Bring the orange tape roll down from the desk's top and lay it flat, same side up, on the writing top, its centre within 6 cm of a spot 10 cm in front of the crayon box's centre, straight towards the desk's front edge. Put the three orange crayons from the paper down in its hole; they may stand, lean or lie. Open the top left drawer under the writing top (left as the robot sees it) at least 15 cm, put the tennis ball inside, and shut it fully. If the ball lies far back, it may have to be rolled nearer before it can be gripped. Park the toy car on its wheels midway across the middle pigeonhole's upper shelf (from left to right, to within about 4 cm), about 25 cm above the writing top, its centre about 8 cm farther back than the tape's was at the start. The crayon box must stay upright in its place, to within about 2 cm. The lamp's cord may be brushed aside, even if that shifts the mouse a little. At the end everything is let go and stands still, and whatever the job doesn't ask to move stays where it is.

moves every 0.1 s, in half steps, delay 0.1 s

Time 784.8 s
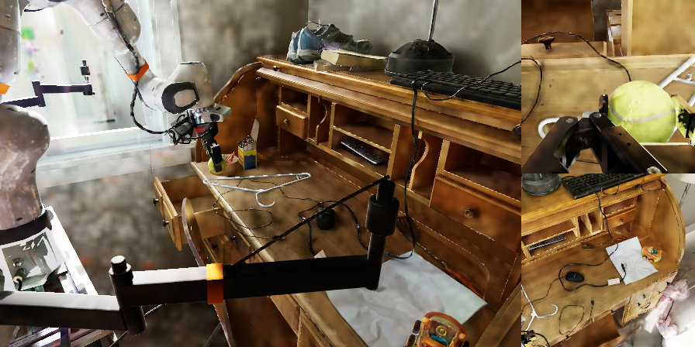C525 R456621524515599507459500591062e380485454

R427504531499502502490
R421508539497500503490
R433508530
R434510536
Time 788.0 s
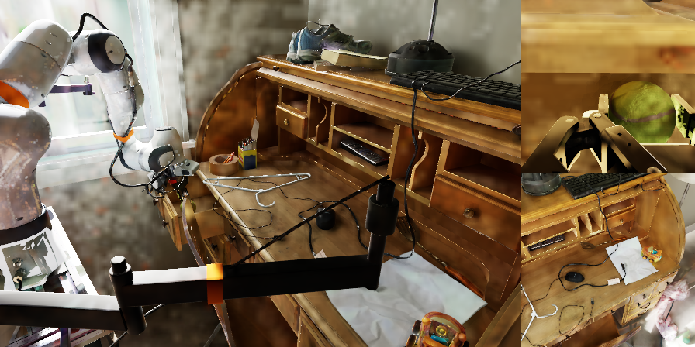C525 R423680551512599507454499589062e381525489

R499512496
R499510496
R499508496
R497502497
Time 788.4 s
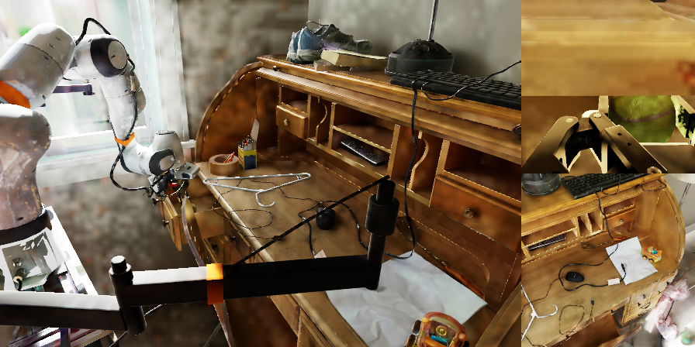C525 R423683551512599507455499589062e381527490

R497500497
R497500495
R497500495
R497500495
R497500495
R497500495
R497500495
R497500495
R497500495
R497500495
R497500495
R497500495
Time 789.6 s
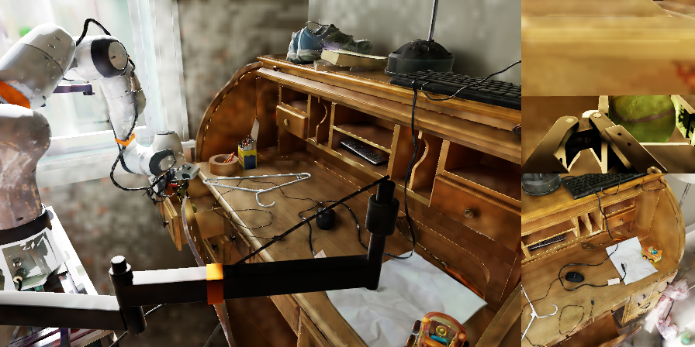C525 R423683551512599507455499589062e382528490

R497500495
R497500495
R497500495
R497500495
R497500495
R497500495
R497500495
R497500495
R497500495498500500518
R497500495498500500518
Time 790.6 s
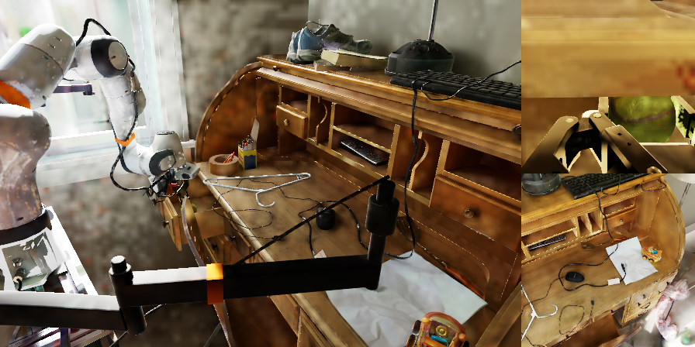C525 R423683551512599507455499590062e382528490

R497500495498500500518
R500496500500500498511
R506490509
R507490511
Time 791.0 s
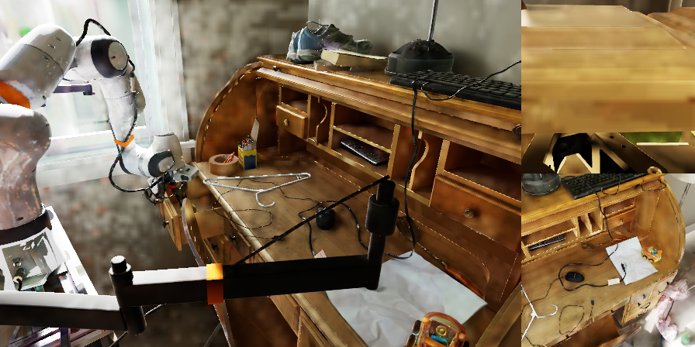C525 R422684549511599506456500590080e381528490

R509490510
R511490510
R510490508
R505492505
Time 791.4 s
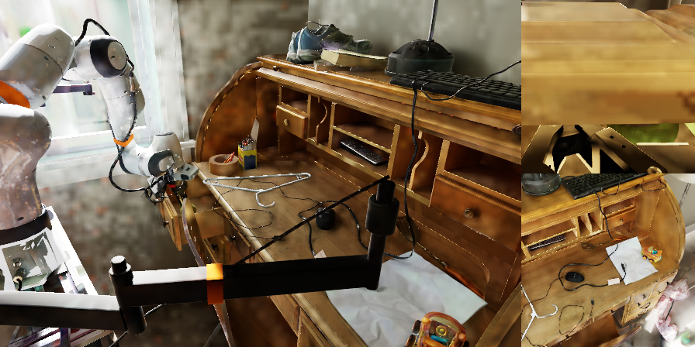C525 R423683551512599506456500590080e381528490

R502496501
R498460499
R495424497
R490380492
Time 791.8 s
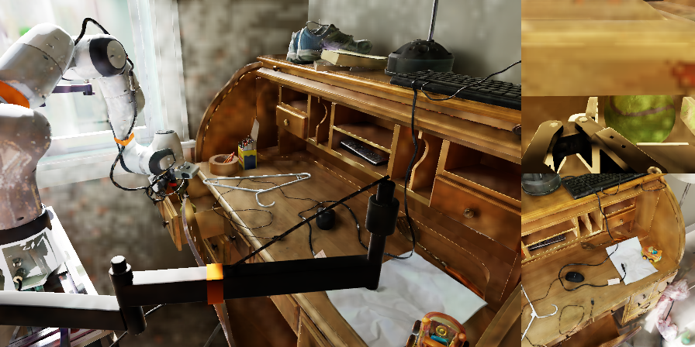C525 R423681552513599507455500590080e380526489

R484348483
R475338473498500499471
R469340466501500494470
R459372458502500491474
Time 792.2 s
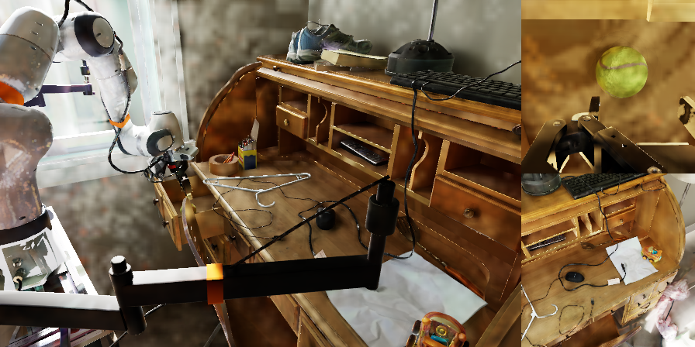C525 R424659554516598509456499590066e374512483

R452406452502498491485
R444442447500498492495
R443464448502498491500
R434480448504498489500
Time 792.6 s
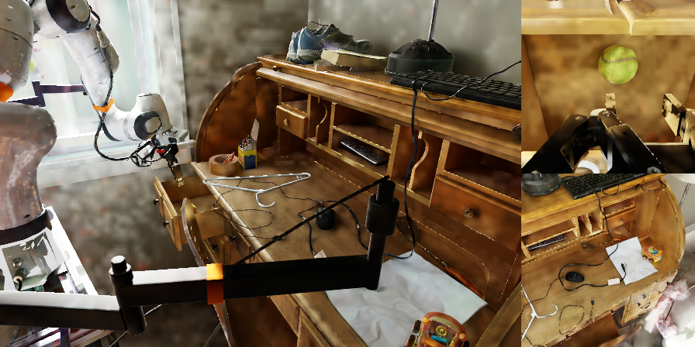C525 R417647549520598510456500590050e365501477

R424490446507498486500
R415494444507498486500
R436496455506498490500
R437496457508496490500
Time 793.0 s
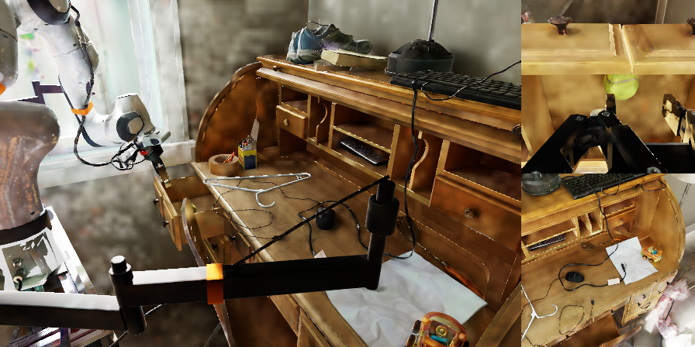C525 R407647544525596511456501590050e355498474

R439496457507498488500
R455494465508498490500
R456508469508498490500
R462522476508498490500
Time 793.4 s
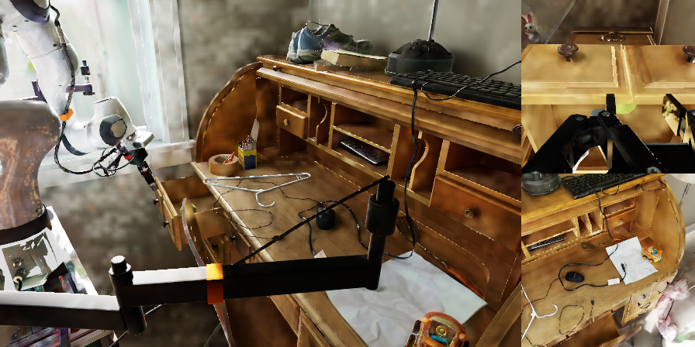C525 R397647538530595513456501590050e345497472

R477542483509498488500
R489562488509498486500
R503584497508498484500
R509602502508498482500
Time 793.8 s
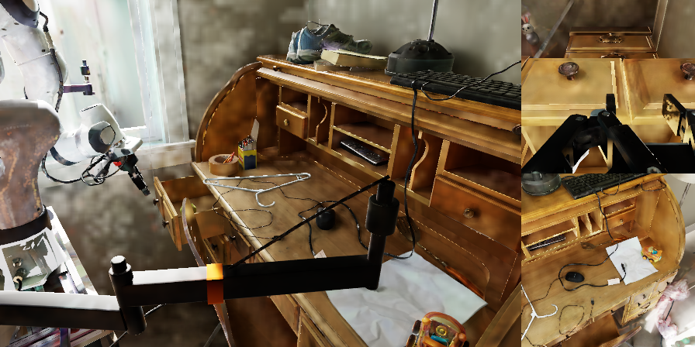C525 R392652534534593516456500590050e337503474

R512596509508498484500
R521588520508498484500
R529578528509496486500
R544562537507496488500
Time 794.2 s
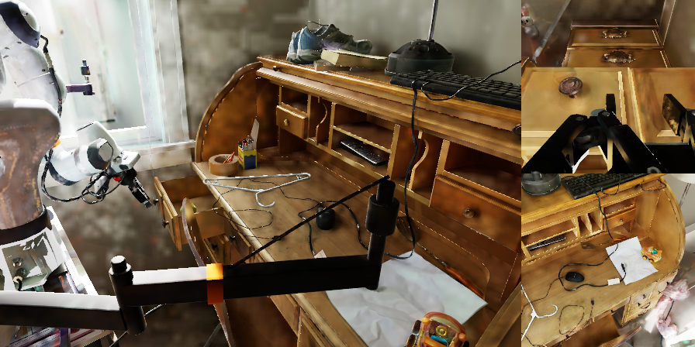C525 R393662533540590518457501590050e332513480

R555548542508496490500
R571534549508498490500
R587524556508498492500
R589518553506498492500
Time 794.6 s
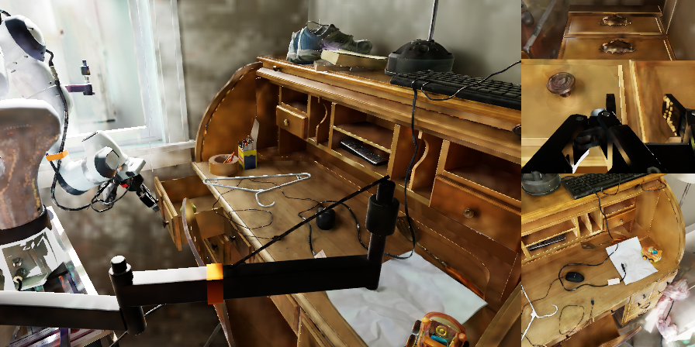C525 R400667537544587520457501590050e331522484

R590516553506496490500
R500500500500500500500
R500500500
R488500495
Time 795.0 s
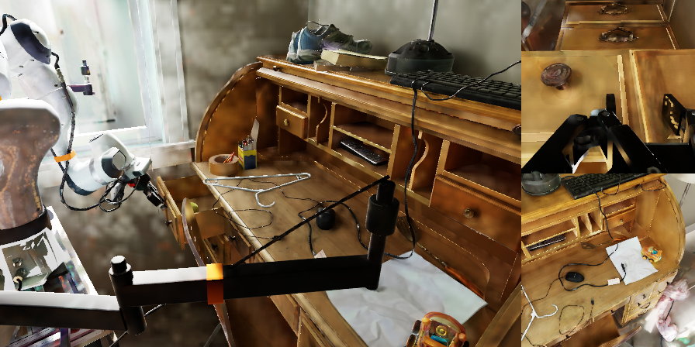C525 R404667540546586521458500591050e332524486

R490500492
R492500492
R496500491
R496500491
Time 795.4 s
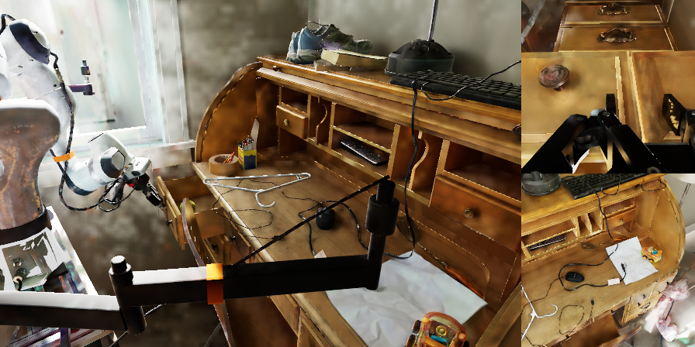C525 R404667540546586521458500591050e332524486

R496500491
R494500493
R493500497
R494500499
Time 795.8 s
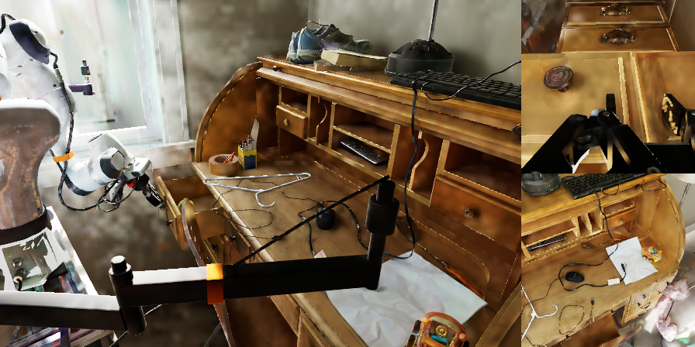C525 R404667539546586521458500591050e332524486

hold
hold
hold
hold
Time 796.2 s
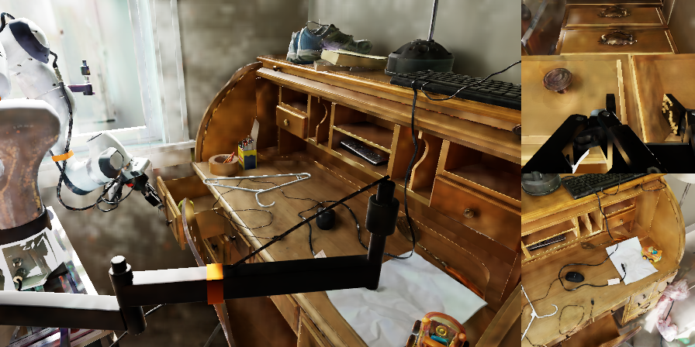C525 R403667539545587521458500591050e332523485

hold
R514504505500498500500
R523508511501498498500
R531510517
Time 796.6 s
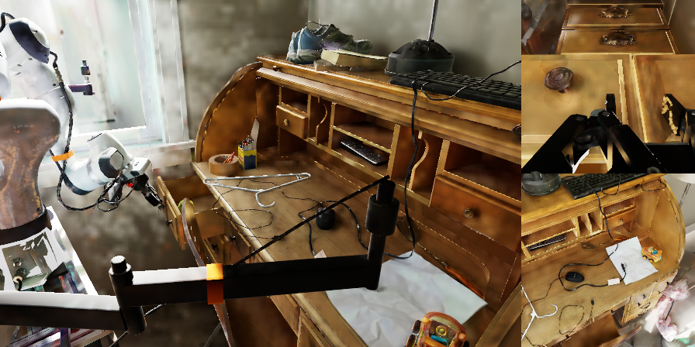C525 R403667539545587521457501590050e332523486

R537512526503496497500
R549514536505494495500
R562516545506494492500
R578518553508496490500
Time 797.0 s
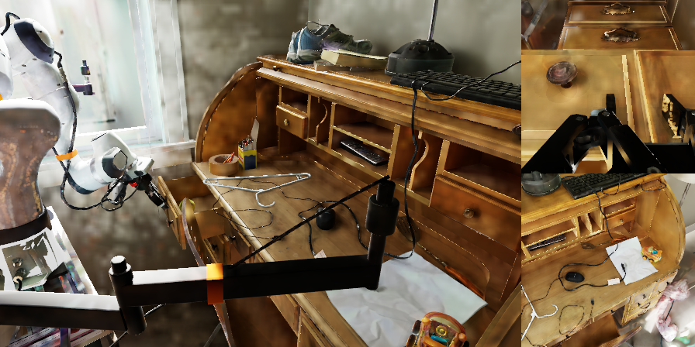C525 R407667540545587520457501590050e336524487

R590518559508496490500
R597520563509496488500
R600518565509494488500
R601518564509494486500
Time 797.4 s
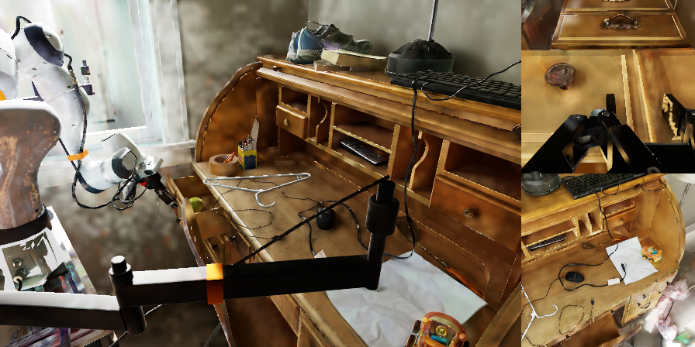C525 R415668544547586521458501591050e340526489

R600518565509494486500
R595518562507494486500
R587518558507494486500
R578518553505492488500
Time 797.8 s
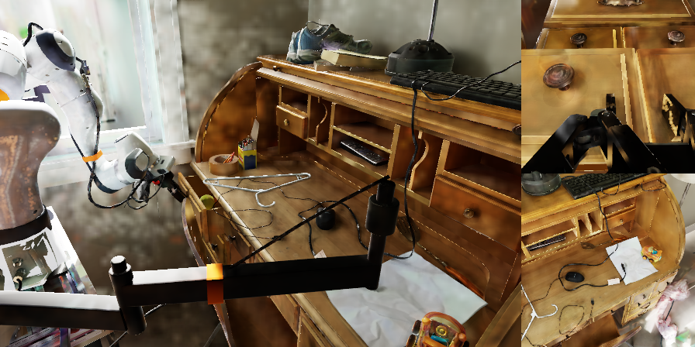C525 R427668550550583523458500591050e346531492

R569518549504492491500
R553516541503494493500
R548516536503494493500
R543514533503494493500
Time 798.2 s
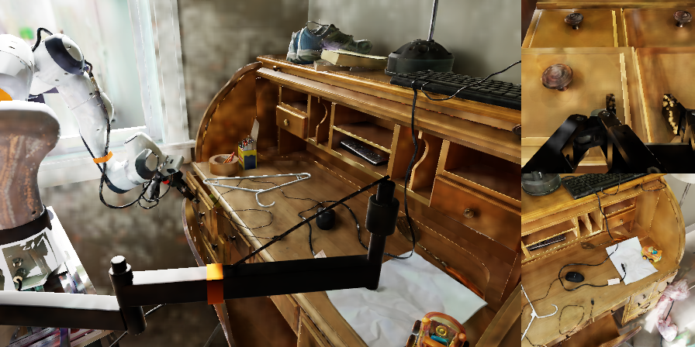C525 R434668554551582524458500591050e350534494

R534514529501494494500
R534514529501494496500
R534514529501494496500
R534514529501496496500
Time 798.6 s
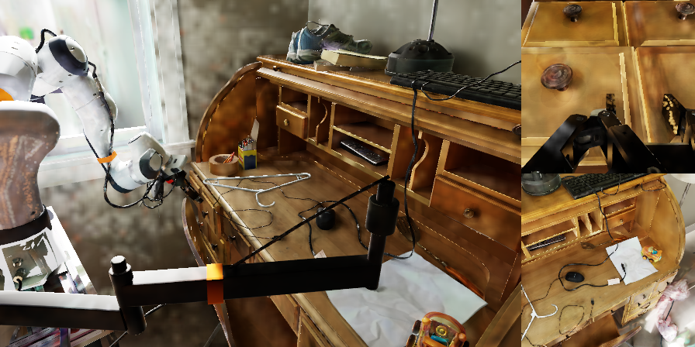C525 R436668555551582524457500590050e352535494

R535514529501496496500
R535516529501496496500
R535516529503494495500
R529516526503494495500
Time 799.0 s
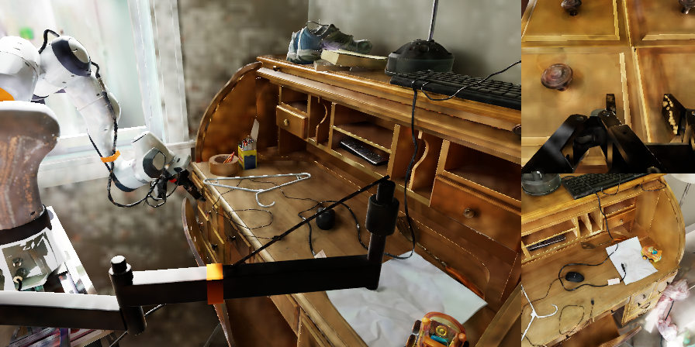C525 R439668556551582524457500590050e354535495

R524516523503494495500
R519516520501494496500
R515516519501494496500
R515516519501496496500
